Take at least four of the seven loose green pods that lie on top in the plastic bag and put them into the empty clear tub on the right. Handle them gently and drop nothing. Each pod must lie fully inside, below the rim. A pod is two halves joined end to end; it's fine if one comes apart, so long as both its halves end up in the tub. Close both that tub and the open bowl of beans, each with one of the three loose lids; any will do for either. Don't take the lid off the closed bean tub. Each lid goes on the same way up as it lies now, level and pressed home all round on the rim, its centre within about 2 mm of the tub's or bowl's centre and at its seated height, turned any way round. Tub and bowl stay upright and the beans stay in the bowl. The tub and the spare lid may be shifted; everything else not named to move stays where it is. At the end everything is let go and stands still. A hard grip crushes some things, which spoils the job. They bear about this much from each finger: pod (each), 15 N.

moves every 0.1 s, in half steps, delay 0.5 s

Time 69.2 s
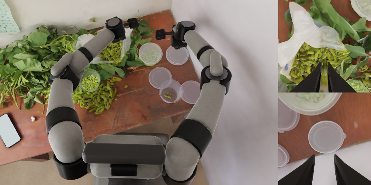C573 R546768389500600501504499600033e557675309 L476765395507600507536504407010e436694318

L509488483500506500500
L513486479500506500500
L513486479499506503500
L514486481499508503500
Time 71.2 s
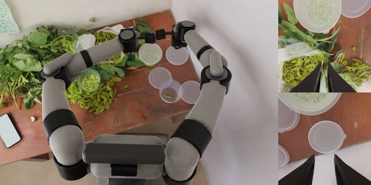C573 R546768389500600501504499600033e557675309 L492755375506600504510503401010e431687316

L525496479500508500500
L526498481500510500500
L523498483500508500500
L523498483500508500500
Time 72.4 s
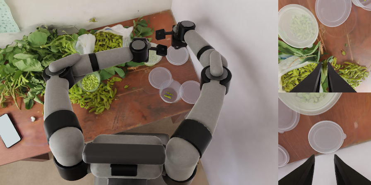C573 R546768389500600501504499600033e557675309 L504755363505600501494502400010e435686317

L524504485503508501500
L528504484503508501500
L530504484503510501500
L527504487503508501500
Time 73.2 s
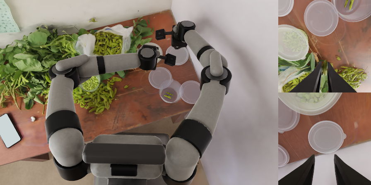C573 R546768389500600501504499600033e557675309 L512756355503600500482501402010e440686318

L526506493503508498500
L529510491502510499500
L527512492503510501500
L526512490504510500500
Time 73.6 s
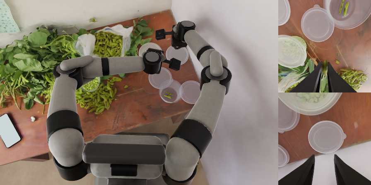C573 R546768389500600501504499600033e557675309 L517757352503600499477500403010e443687318

L528510489503510498500
L529512491503508498500
L526510493502506499500
L526510493502508499500
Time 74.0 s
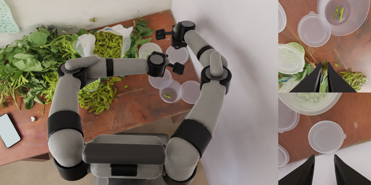C573 R546768389500600501504499600033e557675309 L521759349502600499472499404010e446687318

L527512492504508500500
L528514489504510500500
L530512488502510499500
L530512492503508498500
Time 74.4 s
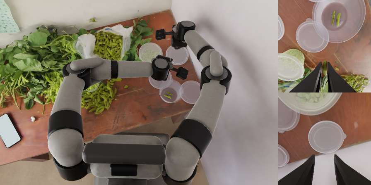C573 R546768389500600501504499600033e557675309 L525761346501600499467499406010e450688319

L528514489503508498500
L529514486502510499500
L526510493502508499500
L524512494503506498500
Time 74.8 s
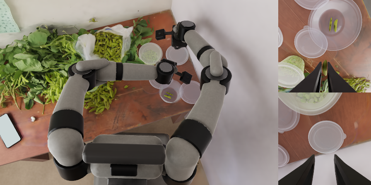C573 R546768389500600501504499600033e557675309 L529764343500600499462499407010e453689318

L523518492503506498500
L525522491502508499500
L526522493502508499500
L526520493503508498500
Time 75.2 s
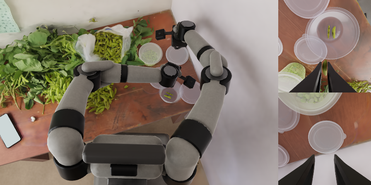C573 R546768389500600501504499600033e557675309 L534766341500600499458499409010e457691318

L525520491503508498500
L524518494503506498500
L517522497
L511526503
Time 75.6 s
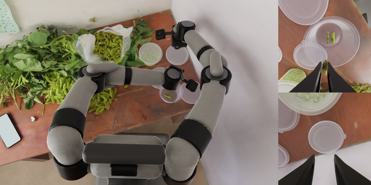C573 R546768389500600501504499600033e557675309 L537770339499600499454498411010e461693317

L506530503
L506530503
L508530502
L508530502
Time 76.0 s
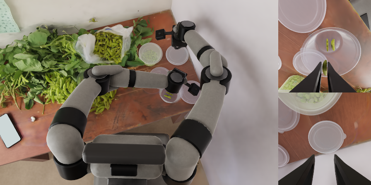C573 R546768389500600501504499600033e557675309 L540774336498600499451498413010e464695316

L506522503
L508520502
L509524504
L508522502
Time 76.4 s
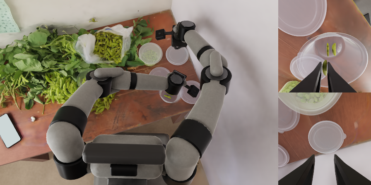C573 R546768389500600501504499600033e557675309 L540780336498600499451498413010e465698315

L506518503
L509514504
L508510502503502496511
L506506503503502496511
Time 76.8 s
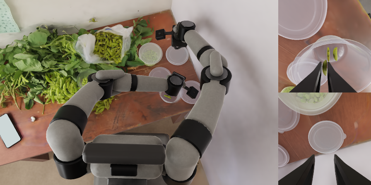C573 R546768389500600501504499600033e557675309 L540785336498600499451498413010e466701314

L506498506503502498507
L506496506
L505484504
L505474504
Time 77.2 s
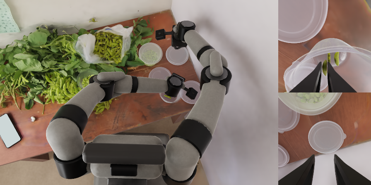C573 R546768389500600501504499600033e557675309 L540789336498600499451498413012e467703314

L505468504
L499480503
L497480504
L496476505
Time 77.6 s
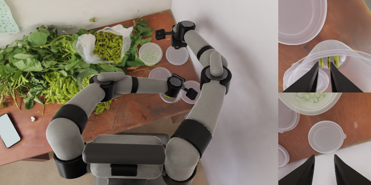C573 R546768389500600501504499600033e557675309 L541789336499600499450498413020e467703313

L500468504
L500468504
L497468504
L497468504
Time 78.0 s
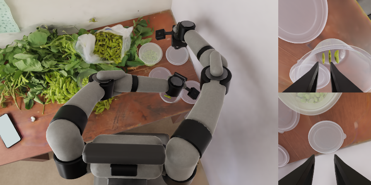C573 R546768389500600501504499600033e557675309 L542784336499600500449500414020e466701314

L497468504
L499468503
L498468505
L500468504
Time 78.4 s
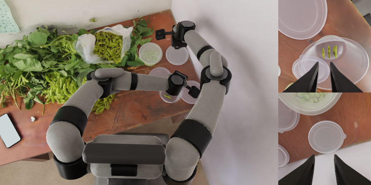C573 R546768389500600501504499600033e557675309 L542779336499600500449500414020e465698315

L497468504
L499468503
L498480505
L498492505
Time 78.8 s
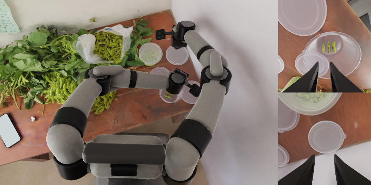C573 R546768389500600501504499600033e557675309 L542773336499600500449500414020e464694316

L498500501
hold
hold
R504504491 L490500508
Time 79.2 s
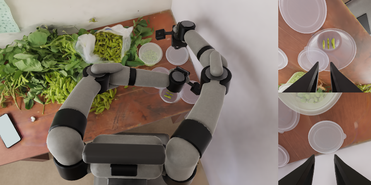C573 R546768389500600501504499600033e557675309 L542767336499600500449500414020e464691317

R507510484 L480500513500502500500
R507512480 L472502520500504500500
R517514481 L472500520500506500500
R516514480 L475500516
R512514480 L475500516501504502500
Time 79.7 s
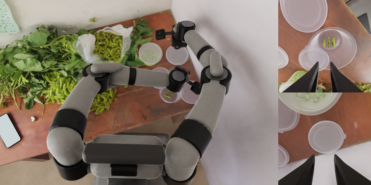C573 R546768389500600501504499600033e558675309 L541767337499600500450500414020e463691317

R511516478 L476500518501506502500
R510512485 L483500514
R512514484 L483500514
R510518485 L481498515502504499500
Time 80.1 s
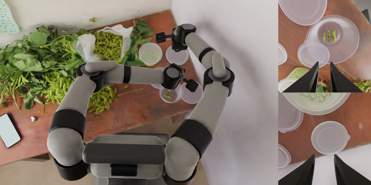C573 R547770385500600501503499600033e560674308 L536767340499600500448500414020e459690318

R508522482 L476498518503506501500
R510522481 L472500520
R508520482 L474500519503506501500
R511520483 L474500519
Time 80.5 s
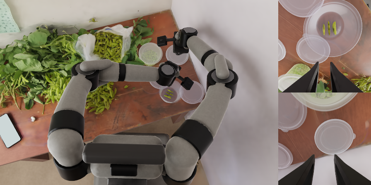C573 R548772383500600501503499600033e562674306 L532767343498600500446499416020e455688318

R510520481 L475500521503506501500
R507518484 L483500519
R504518491 L485498518
R503518496 L481498520502504499500
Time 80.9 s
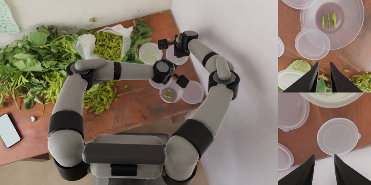C573 R549775380500600501503499600033e564675306 L527767345497600501444499417020e451687318

R503522496 L473498522503506501500
R505522497 L473500522503506501500
R502522499500498500500 L477500520503506501500
R500522500 L477500520
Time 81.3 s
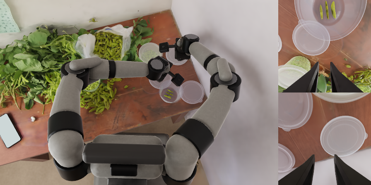C573 R551778378500600501503499600033e565676305 L522768348497600501442499418020e447686318

R501522502 L475498521503504501500
R499516503 L480498518
R497506504 L482498517503504501500
R499500503 L481498520502506499500
